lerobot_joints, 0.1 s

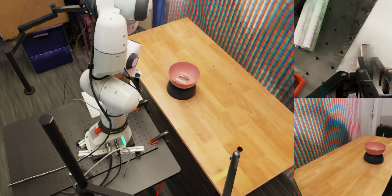R joints 32 13 25 -162 13 143 12, 69 204 -4, -46 -30 -83, -54 84 0, 12. Camera -118 -618 1079, 25 56 -79, 91 -41 0
{"j1.pos": 32.1, "j2.pos": 12.8, "j3.pos": 24.7, "j4.pos": -161.8, "j5.pos": 13.5, "j6.pos": 142.7, "j7.pos": 12.3, "grip.pos": 15}

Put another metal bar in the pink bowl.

{"j1.pos": 31.0, "j2.pos": 3.1, "j3.pos": 26.2, "j4.pos": -162.3, "j5.pos": 16.8, "j6.pos": 134.0, "j7.pos": 10.2, "grip.pos": 0}
